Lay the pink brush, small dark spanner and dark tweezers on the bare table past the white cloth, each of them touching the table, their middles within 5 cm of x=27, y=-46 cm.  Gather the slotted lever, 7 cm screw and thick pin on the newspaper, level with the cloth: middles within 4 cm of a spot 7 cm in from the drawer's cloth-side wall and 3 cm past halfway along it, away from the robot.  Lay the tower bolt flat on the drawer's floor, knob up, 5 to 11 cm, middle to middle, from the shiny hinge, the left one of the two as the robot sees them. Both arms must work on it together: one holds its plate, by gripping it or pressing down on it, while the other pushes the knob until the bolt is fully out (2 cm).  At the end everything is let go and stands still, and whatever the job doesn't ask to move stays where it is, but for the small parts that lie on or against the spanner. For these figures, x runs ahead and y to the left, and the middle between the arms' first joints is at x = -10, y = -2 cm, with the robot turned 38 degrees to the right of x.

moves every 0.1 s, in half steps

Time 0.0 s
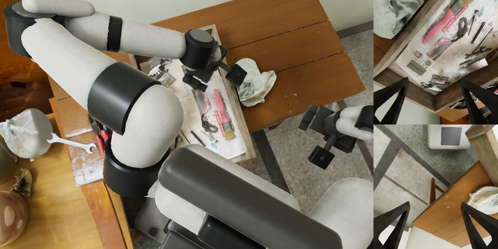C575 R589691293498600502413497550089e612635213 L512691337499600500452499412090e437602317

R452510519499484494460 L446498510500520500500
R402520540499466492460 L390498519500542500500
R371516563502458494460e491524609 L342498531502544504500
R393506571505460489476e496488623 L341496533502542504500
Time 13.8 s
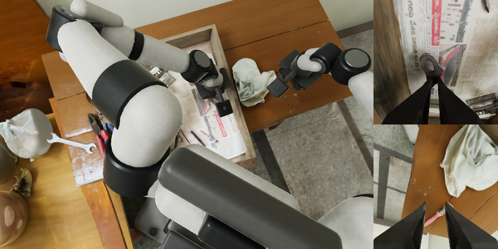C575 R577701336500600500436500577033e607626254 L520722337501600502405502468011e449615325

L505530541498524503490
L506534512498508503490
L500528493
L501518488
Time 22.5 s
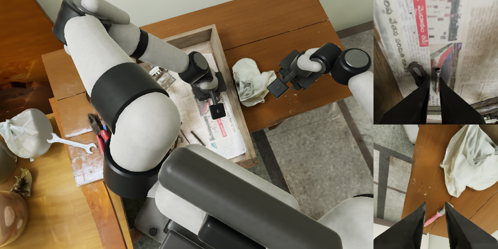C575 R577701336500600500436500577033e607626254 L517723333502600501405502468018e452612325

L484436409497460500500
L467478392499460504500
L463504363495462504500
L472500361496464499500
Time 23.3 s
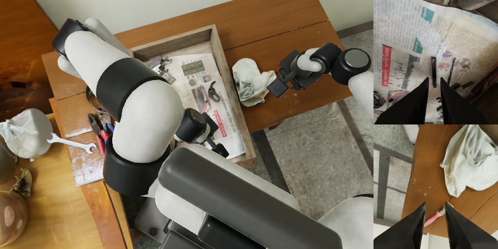C575 R577701336500600500436500577033e607626254 L508724299500600500424500435020e449623323

hold
hold
L500512503499496502500
L502526501
L501528496
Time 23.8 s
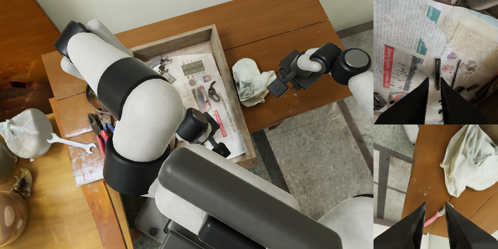C575 R577701336500600500436500577033e607626254 L509727300500600501425500434020e449625323

L497520493
L502510497
L503506500
hold
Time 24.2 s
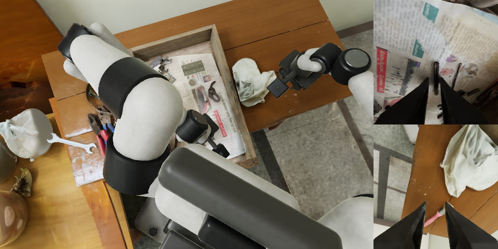C575 R577701336500600500436500577033e607626254 L509729299499600501425500434020e450627323

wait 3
L497502498
L495504496
L495504496500500500481
L495504496500500500481
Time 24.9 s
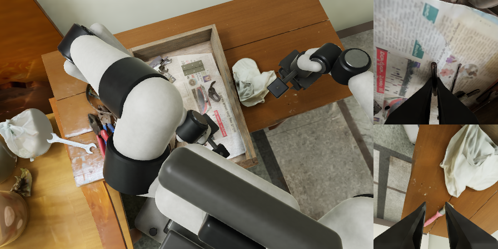C575 R577701336500600500436500577033e607626254 L509729299500600501425501434008e450627323

L494504498500500500492
L494502498500500500494
L497502498500500500494
L497502498500500500494
L497494498
L497484498
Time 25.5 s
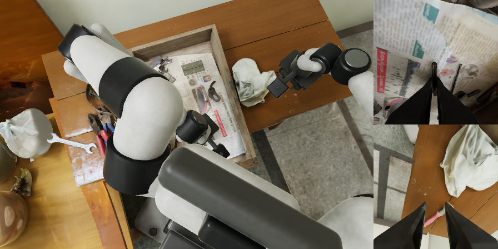C575 R577701336500600500436500577033e607626254 L510729299500600501425501434008e450627323

L498466499
L497452498
L493468503
L490490500
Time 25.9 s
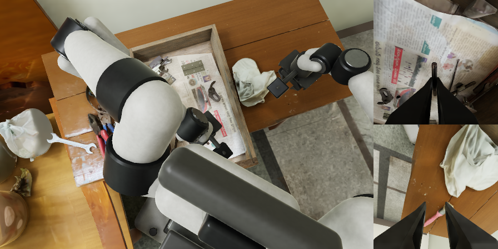C575 R577701336500600500436500577033e607626254 L511722299503600502424503435008e449622323

L490500497
L488500496
L489500495
L489500495
L492500497
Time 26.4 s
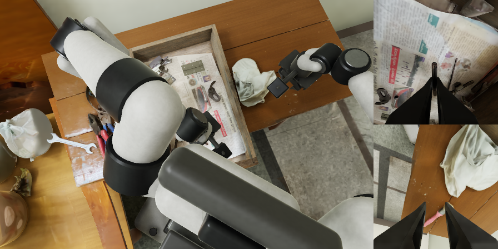C575 R577701336500600500436500577033e607626254 L510722299502600501424502434008e448622323

L496500499
hold
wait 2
L501500553500518500494
L505500602500536500494
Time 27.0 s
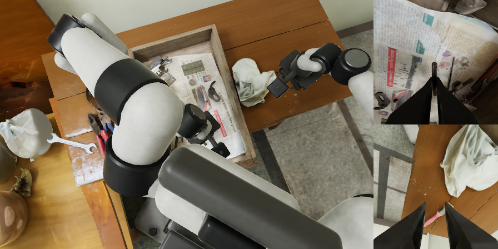C575 R577701336500600500436500577033e607626254 L509722302500600497419498441008e448618323

L505498647506540499494
L514494648506542499494
L513502630503544500494
L511510621503544500494
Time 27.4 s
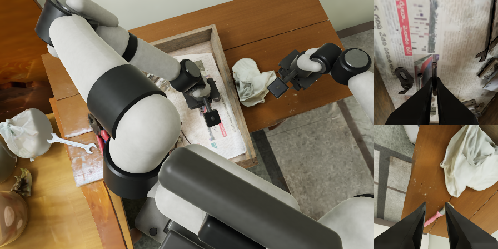C575 R577701336500600500436500577033e607626254 L510723327499600499407499463008e448608323

L511524574501526498494
L513534529500510497494
L515528496
L514518488498504496494
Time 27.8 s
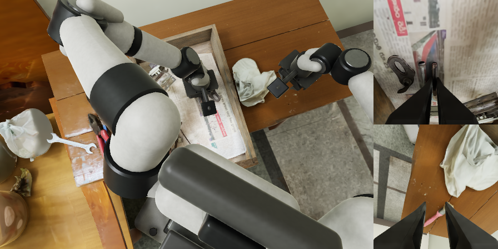C575 R577701336500600500436500577033e607626254 L510728337498600499404498473008e452611325

L512506497501502496514
L510502503502502497507
L512500501
L510500503
